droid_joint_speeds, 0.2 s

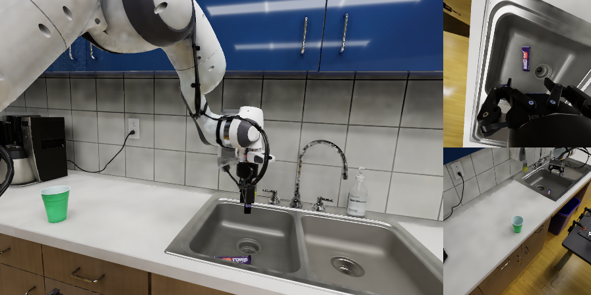R joints -26 38 4 -95 -4 132 49, 630 -257 102, -1 0 -100, 94 33 -1, 87. Camera -87 -348 421, 96 25 -15, 26 -97 5

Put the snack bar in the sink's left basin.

[0.01, -0.01, -0.01, -0.01, 0.01, 0.01, -0.01, 0.00]
